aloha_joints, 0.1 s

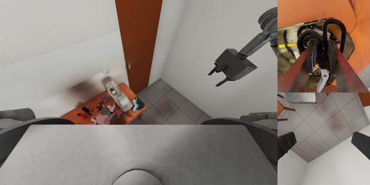R joints 13 22 14 -110 101 120 -28, 427 -526 633, -1 -1 -100, 100 0 -1, 96. L joints 146 53 -85 -101 -15 45 -16, 120 709 98, 0 0 -100, -40 -92 0, 17. Torso joints 340. Base. Camera 62 -1 1038, 53 0 -85, 0 -100 0
[2.540, 0.928, -1.484, -1.757, -0.263, 0.793, -0.280, 0.18, 0.226, 0.391, 0.246, -1.926, 1.769, 2.088, -0.491, 1.00, 0.340, 0.000, 0.000, 0.000]

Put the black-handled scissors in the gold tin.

[2.518, 0.932, -1.471, -1.735, -0.267, 0.806, -0.283, 0.03, 0.226, 0.391, 0.246, -1.926, 1.769, 2.088, -0.491, 1.00, 0.340, 0.000, 0.000, 0.000]
